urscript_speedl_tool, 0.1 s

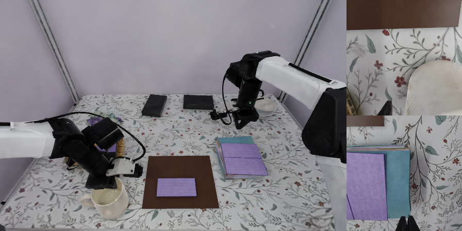R 235 455 479, 0 100 -1, 0 1 100, 0. L -192 519 300, 18 98 12, -1 13 -99, 30. Camera 578, -1 64 77, 100 1 0

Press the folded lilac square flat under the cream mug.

speedl(in_tool([0.000, 0.000, 0.000, 0.00, 0.00, 0.00]), a=5) # right
rq_move(255) # right
speedl(in_tool([-0.006, 0.003, 0.009, 0.00, -0.05, -0.02]), a=5) # left
rq_move(164) # left
